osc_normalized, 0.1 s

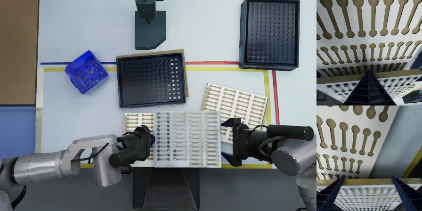R 199 -229 44, -1 32 -95, -100 0 1, 103. L 200 41 41, 6 -35 -93, 100 0 7, 0. Camera 300 5 765, 4 3 -100, 0 -100 -3

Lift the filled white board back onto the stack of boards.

[0.008, -0.099, -0.003, -0.006, 0.001, -0.016, -1.00, 0.023, -0.099, 0.007, -0.006, -0.005, -0.016, 1.00]
